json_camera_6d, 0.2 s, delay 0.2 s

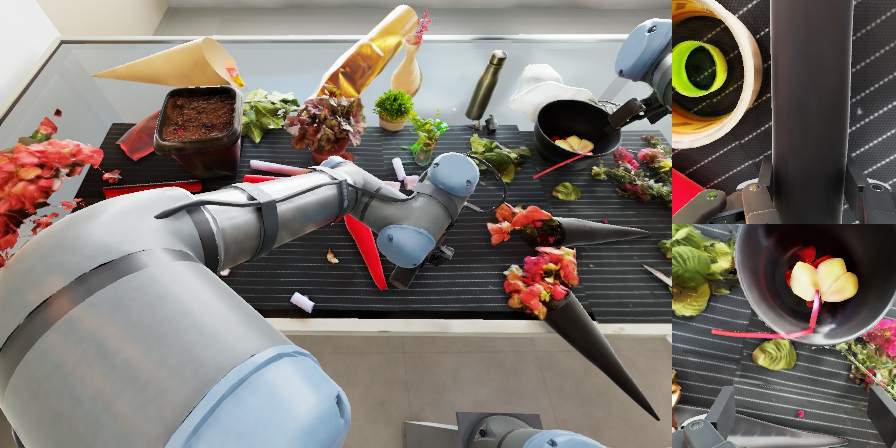R 636 -211 701, 10 31 94, 96 -27 -1, 88. L 185 79 767, 0 51 86, 84 46 -28, 45. Camera 744, -1 -50 -86
{"right": {"position": [0.636, -0.211, 0.701], "rotation": [-0.252, -0.911, 0.328, 0.963, -0.270, -0.010], "gripper": 0.088}, "left": {"position": [0.185, 0.079, 0.767], "rotation": [0.541, -0.721, 0.432, 0.841, 0.464, -0.279], "gripper": 0.045}}

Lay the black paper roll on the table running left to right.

{"right": {"position": [0.636, -0.211, 0.701], "rotation": [-0.252, -0.911, 0.328, 0.963, -0.270, -0.010], "gripper": 0.087}, "left": {"position": [0.110, 0.049, 0.701], "rotation": [0.743, -0.578, 0.337, 0.669, 0.637, -0.382], "gripper": 0.033}}
